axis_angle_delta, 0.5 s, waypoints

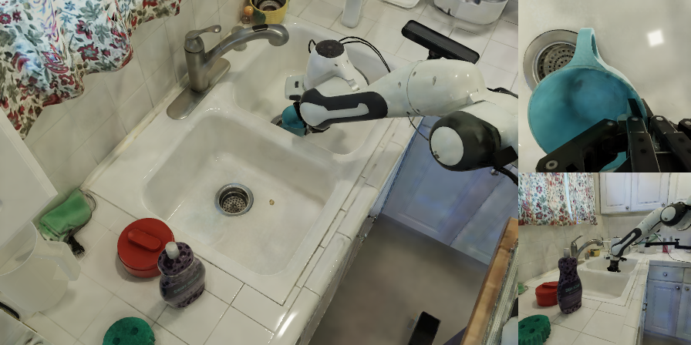R 685 -369 -116, 9 -3 -100, -93 35 -9, 5. Camera 362 481 1007, 28 -48 -83, -87 -50 0

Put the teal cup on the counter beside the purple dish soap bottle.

position: -3.4 3.1 16.0; rotation: 0.09 0.01 1.00 3.4; gripper: 0.0
